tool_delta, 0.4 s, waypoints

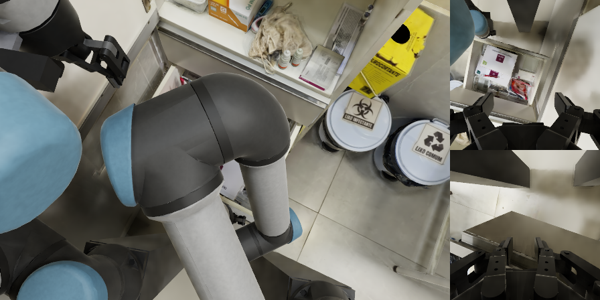R 15 997 27, 23 97 -1, -95 23 19, 31. L -194 417 211, 0 100 1, -98 0 18, 79. Camera 758, 0 97 23, 100 0 0

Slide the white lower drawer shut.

R463489505500494503500 L500500500500500500501
